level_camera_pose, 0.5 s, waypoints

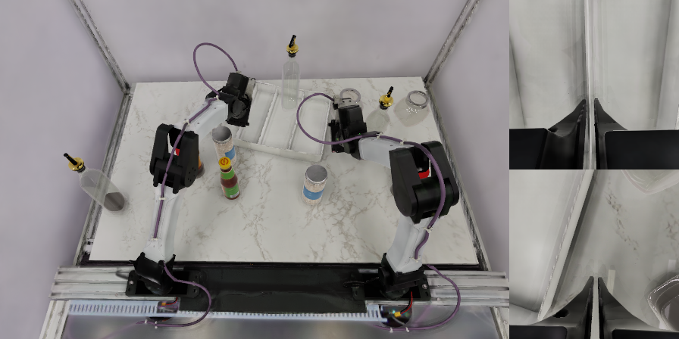R 220 915 616, -7 72 69, 100 0 10, 0. L -92 917 713, 15 83 54, 96 1 -28, 4. Camera 949, -5 87 50, 100 5 0
R555729404493572569600500510000 L477729428515583554596501472004

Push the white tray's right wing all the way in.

R550729406494572569600500510000 L477729428516583554596501471001
